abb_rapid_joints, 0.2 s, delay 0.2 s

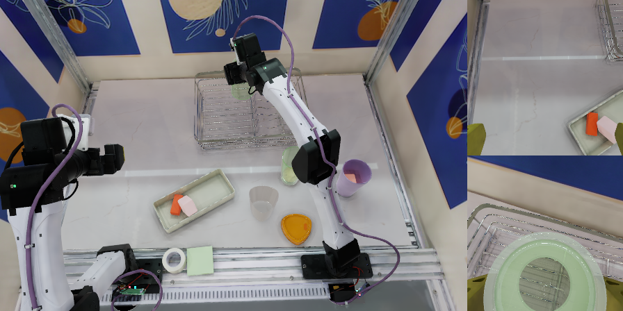R joints 27 136 144 -49 12 4, 572 -49 248, 76 17 -63, 28 -96 8, 66. L joints 5 56 86 -78 4 6, 215 313 339, 67 -1 -74, -1 -100 1, 92. Camera -169 -18 968, 50 0 -86, -2 -100 -2
T_ROB_R: MoveAbsJ [27.4,135.5,144.3,-48.7,11.9,3.7], vmax, fine, tool0;
T_ROB_R: g_MoveTo 66.1;
T_ROB_L: MoveAbsJ [5.5,55.9,86.3,-78.1,4.4,5.5], vmax, fine, tool0;
T_ROB_L: g_MoveTo 92.4;

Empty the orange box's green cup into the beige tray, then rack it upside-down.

T_ROB_R: MoveAbsJ [25.0,137.8,133.7,-33.5,1.7,-0.5], vmax, fine, tool0;
T_ROB_R: g_MoveTo 25.0;
T_ROB_L: g_MoveTo 93.0;
